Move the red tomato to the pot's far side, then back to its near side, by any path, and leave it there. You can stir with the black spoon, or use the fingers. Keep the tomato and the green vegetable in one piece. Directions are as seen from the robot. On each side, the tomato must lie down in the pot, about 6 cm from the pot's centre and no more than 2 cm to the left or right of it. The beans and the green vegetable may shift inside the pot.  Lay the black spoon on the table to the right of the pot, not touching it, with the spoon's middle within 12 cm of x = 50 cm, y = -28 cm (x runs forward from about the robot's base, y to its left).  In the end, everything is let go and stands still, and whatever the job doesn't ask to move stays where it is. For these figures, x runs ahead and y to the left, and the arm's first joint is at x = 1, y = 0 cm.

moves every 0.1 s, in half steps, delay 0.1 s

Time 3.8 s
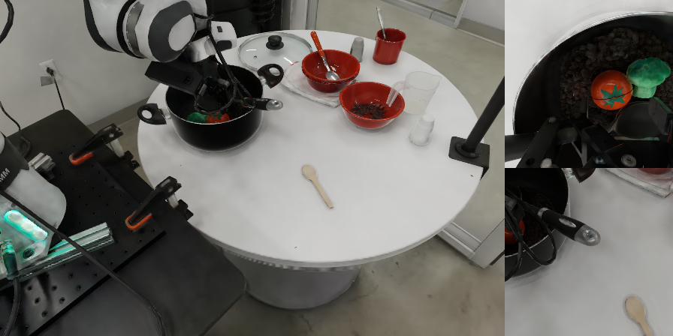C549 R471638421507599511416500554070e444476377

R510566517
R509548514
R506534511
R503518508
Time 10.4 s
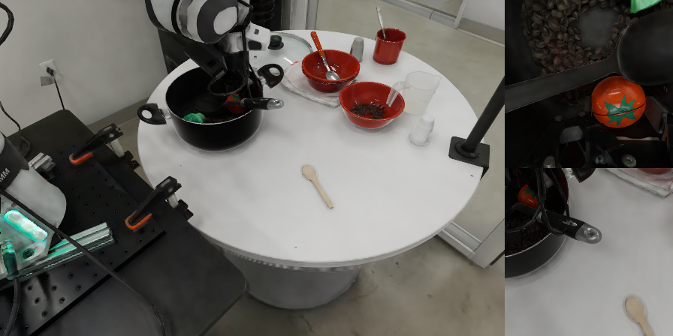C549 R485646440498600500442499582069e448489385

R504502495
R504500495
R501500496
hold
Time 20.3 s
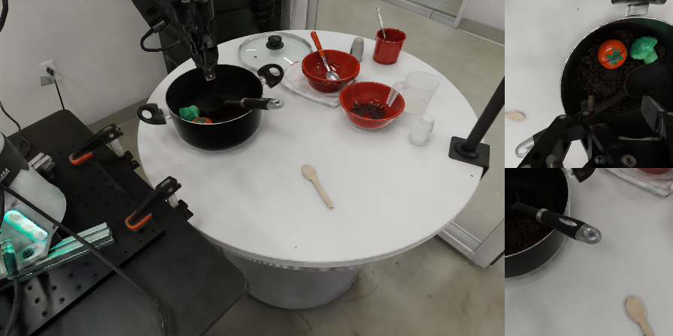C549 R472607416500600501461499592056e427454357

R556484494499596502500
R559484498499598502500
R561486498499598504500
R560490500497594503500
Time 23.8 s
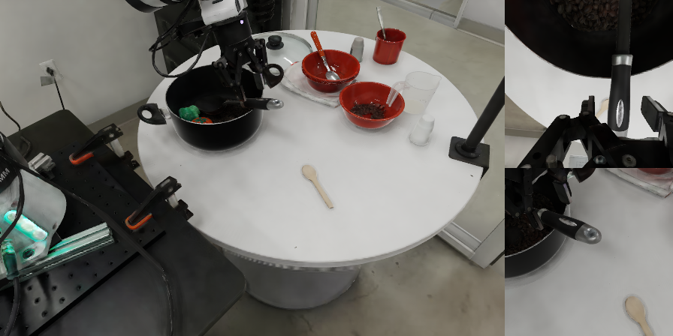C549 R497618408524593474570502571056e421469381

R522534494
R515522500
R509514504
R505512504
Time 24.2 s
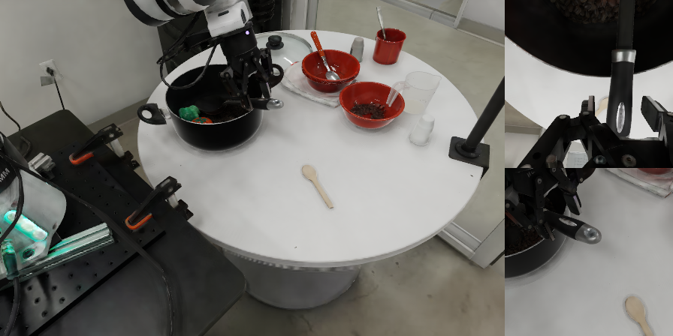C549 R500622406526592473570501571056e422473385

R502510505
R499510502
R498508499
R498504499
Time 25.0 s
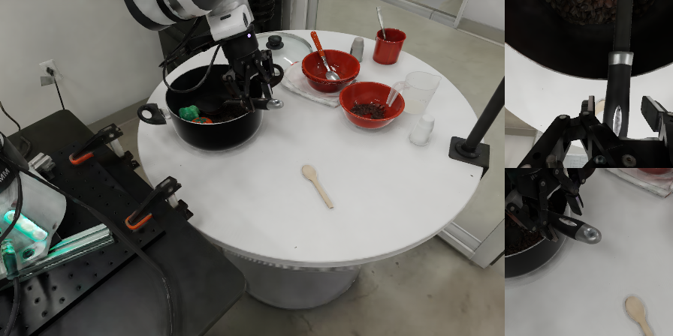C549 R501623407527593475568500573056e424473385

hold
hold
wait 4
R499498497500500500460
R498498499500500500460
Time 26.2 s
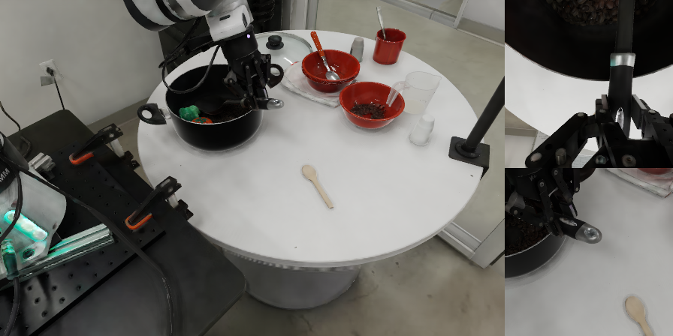C549 R501624407527593475569500573028e424473385

R500496500500500500472
R500496500500500500472
R503486497501500503490
R504476495
R511466487510500513490
R516460481519500523490
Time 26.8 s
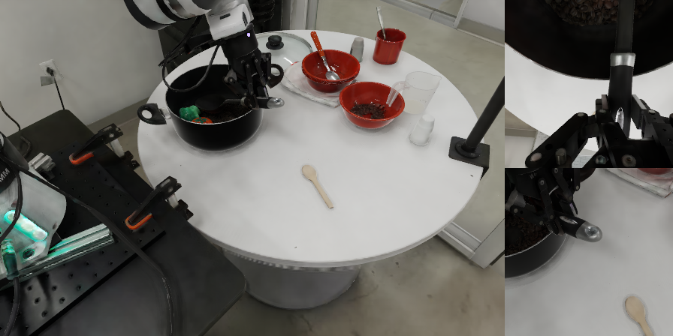C549 R501623407527593475569499573028e425472383

R524450471533500537490
R530442467544500547490
R544440459544500546490
R550440455542500540490
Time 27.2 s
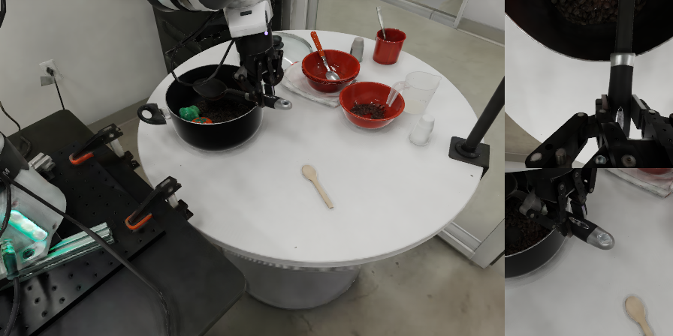C549 R507617402509599492570500571028e437465369

R559458448531502532490
R566478449523506524490
R581498448515508517490
R592510446512510513490
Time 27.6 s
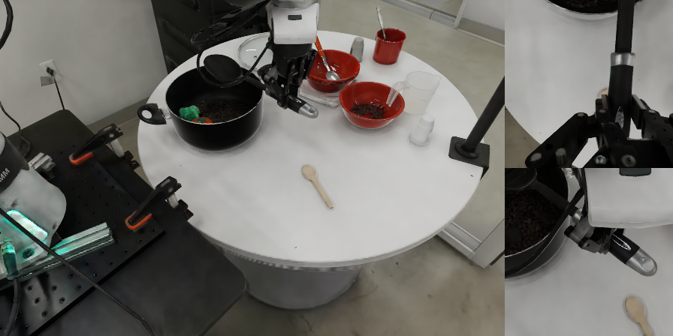C549 R517611391498600503573499569028e446462355

R604518444509512510490
R612526441509512510490
R617528439509514510490
R620530436509514510490
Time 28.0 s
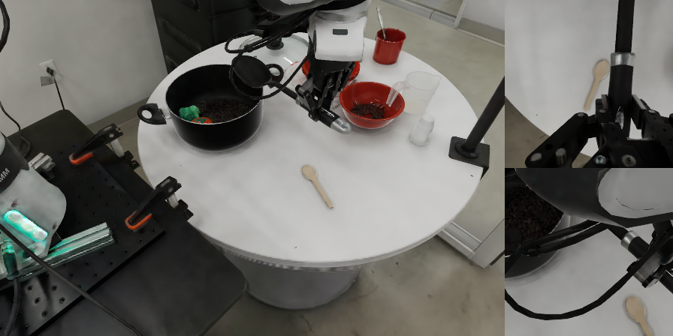C549 R531610379497600506578499563028e453465350

R622528437509512510490
R619528438509512510490
R605528452507510509490
R593528462508508507490
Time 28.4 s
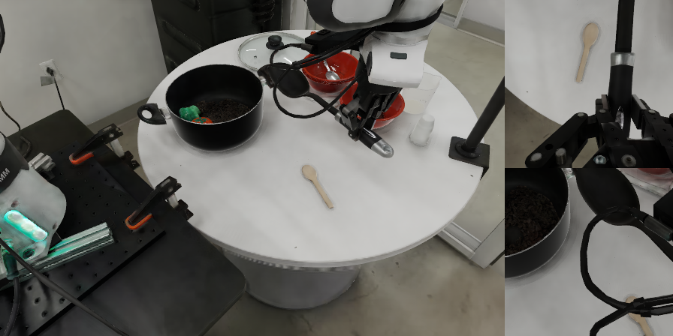C549 R548612367495600508583499556028e462471347

R568526482508506507490
R550522494508502507490
R530520506508500507490
R517516511509498506490
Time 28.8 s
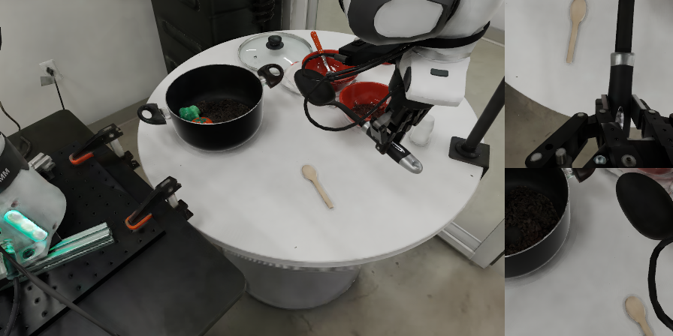C549 R558613360495599509585500552028e467476345

R509514514507498505490
R506512513507498505490
R504512512507498505490
R504512512507498505490
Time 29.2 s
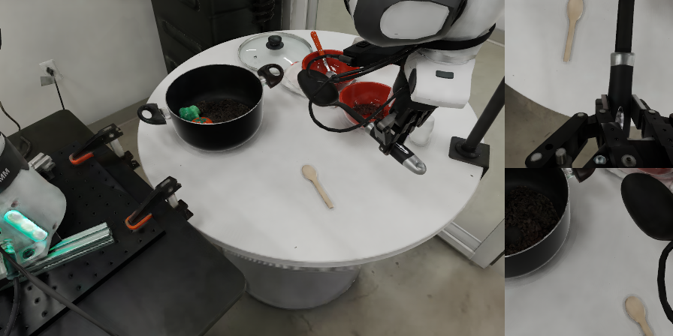C549 R559614361495599509585500552028e468477345

R504510510505498504490
R504508506
R504506501
hold
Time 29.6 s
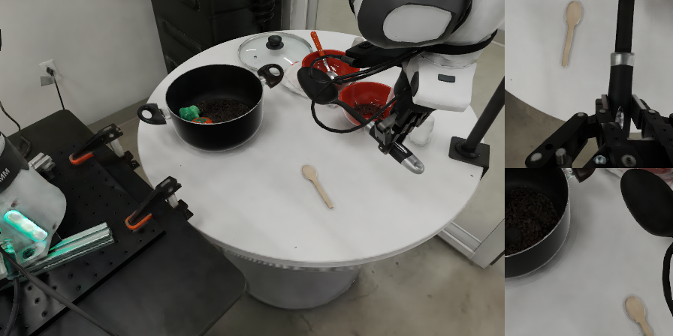C549 R559615362493599512585500553028e469479345

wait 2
R498496499
R498496499
R498496499
R498496499
R498496499
R498496499
R497496501
R497510501
R497524501
R497564501
R497602501
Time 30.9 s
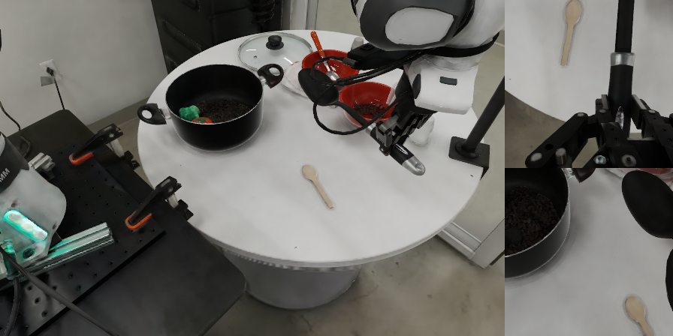C549 R559616362492599512585500553028e470481345

R502634501
R511654504
R517644507
R520628508
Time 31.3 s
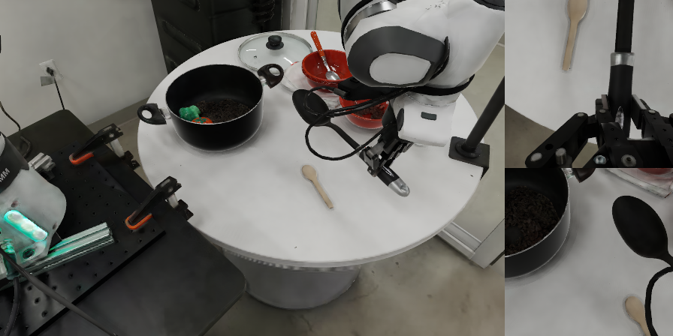C549 R557632361490599511585503553028e475489347

R522602509502500494490
R522582509502500494490
R522558509504500495490
R520544510505500493490
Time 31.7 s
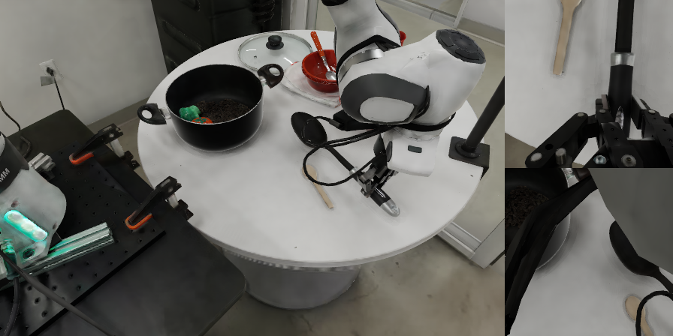C549 R557647361490599510584503553028e479500348

R518528509503500493490
R516520509502500494490
R513514510
R512512509
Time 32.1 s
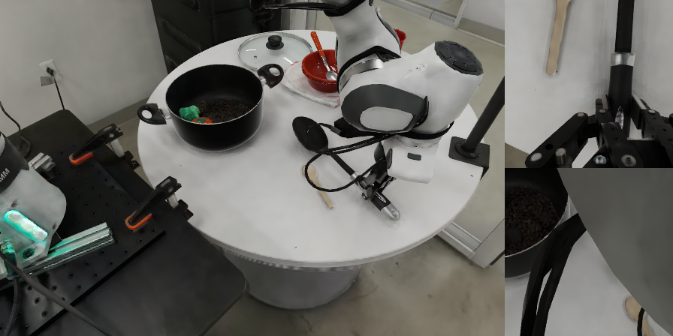C549 R558649361490599511584502554028e480503347

R508512507
R506514507
R506514507
R505510504
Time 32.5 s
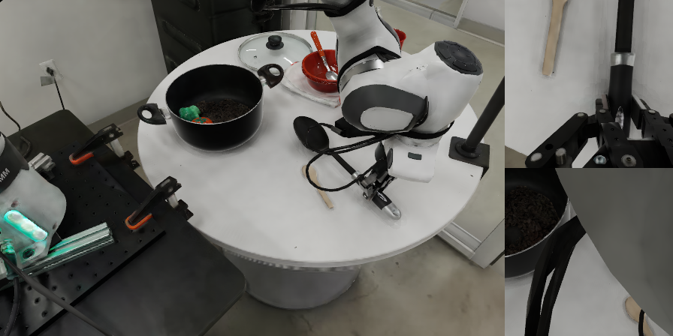C549 R559650362491599511584501554028e481503347

R504506501
hold
hold
hold
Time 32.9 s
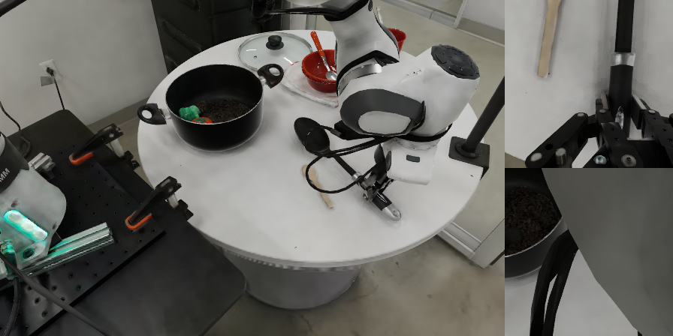C549 R559651362492599512585500553028e481504347

hold
hold
R498498499500500500528
R498498499500500500528
R498498499500500500528
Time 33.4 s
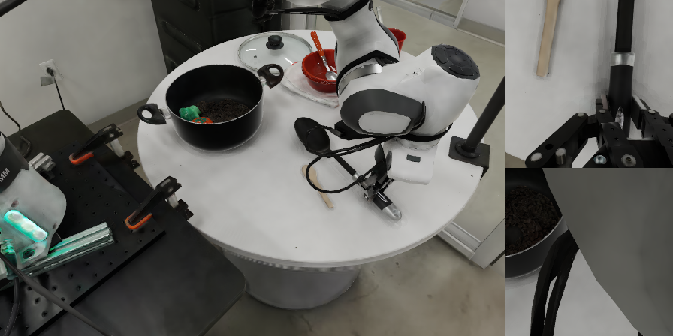C549 R559651362492599512585500553032e481504347

R498498499500500500520
R498486499500500500512
R498474499
R498438499
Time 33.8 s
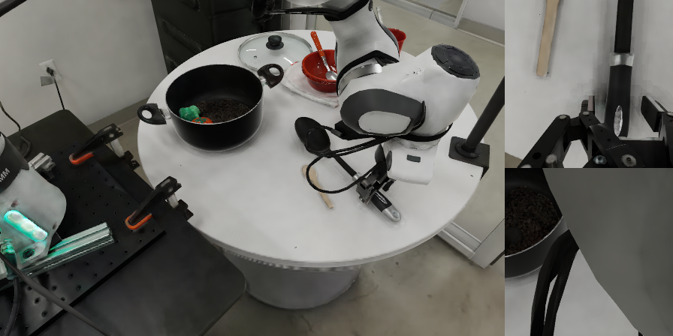C549 R560651362492599512585500553056e481504347

R494406498
R484370491499500502531
R470346484498500506531
R459336477497500507528
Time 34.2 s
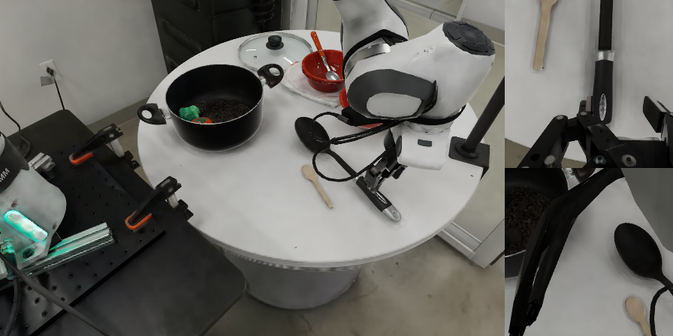C549 R563638363495599514585497553069e478495346

R452336474495500507519
R449358477495500507510
R447380477493498506500
R450416480493498508500
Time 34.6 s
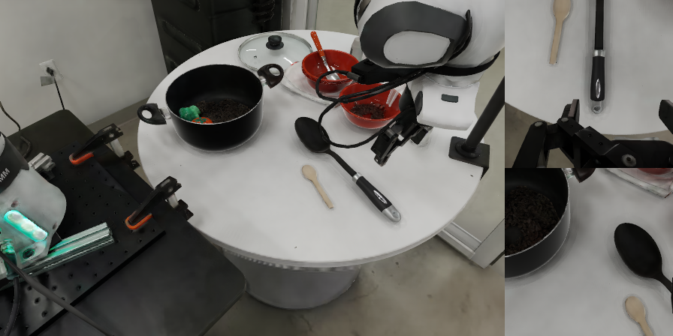C549 R562616362495599516585495553088e471482344

R456442480491500507500
R462468483491500507500
R467484485491502507500
R469492486491502507500
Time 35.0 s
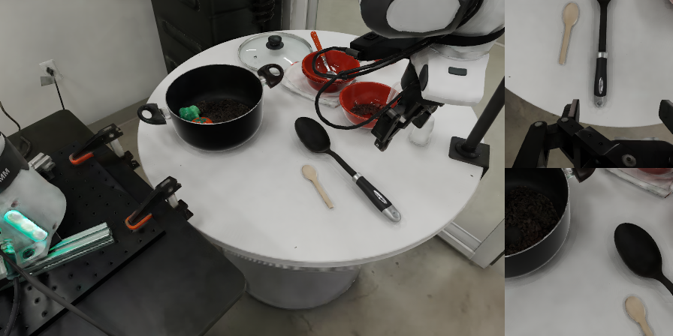C549 R560609361495599516584496554088e467476343

R473494487491502505500
R475492486491502505500
R477492487491502505500
R480490490494502504500
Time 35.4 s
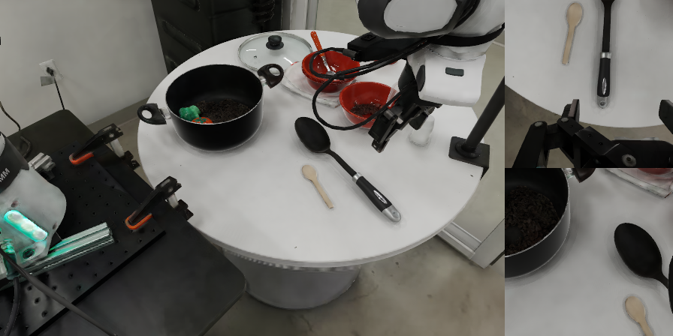C549 R558610360494599514584498554088e467475344

R485490494
R493494497
R496498499
hold
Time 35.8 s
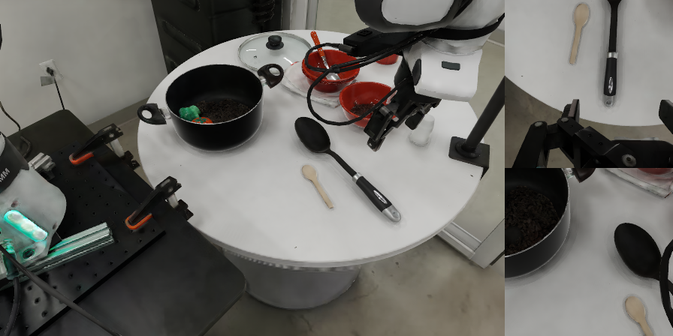C549 R557608360493599512585500553088e465474344

hold
R502504501
R504502501
R504502501
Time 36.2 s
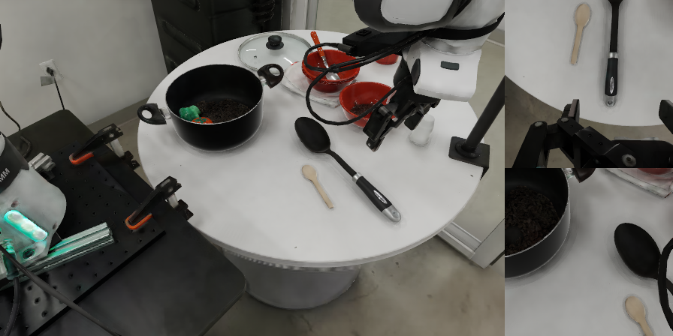C549 R556608359492599512585500553088e465473344

R504502501
R504502501
R504502501
R504502501
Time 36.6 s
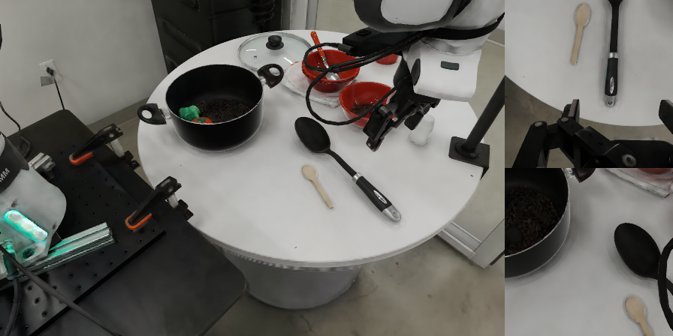C549 R556608359492599512585500553088e465473344

R504502501
R504502501
R504502501
R504502501
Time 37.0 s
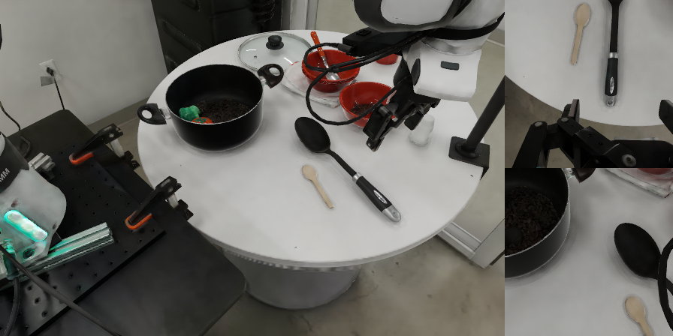C549 R556608359492599512585500553088e465473344

R504502501
R504502501
R504502501
R504502501
R504502501
R502502501
done
